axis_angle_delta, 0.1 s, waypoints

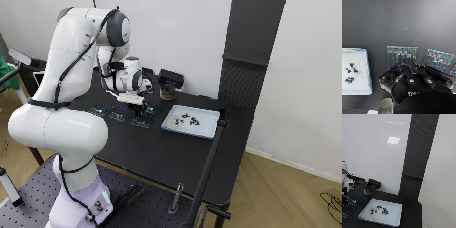R 572 134 38, -2 0 -100, -10 99 0, 16. Camera -285 -437 862, 71 31 -63, 39 -92 -1

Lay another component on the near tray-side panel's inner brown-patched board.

position: -0.7 0.9 -0.7; rotation: 0.13 -0.67 -0.73 1.5; gripper: 0.0
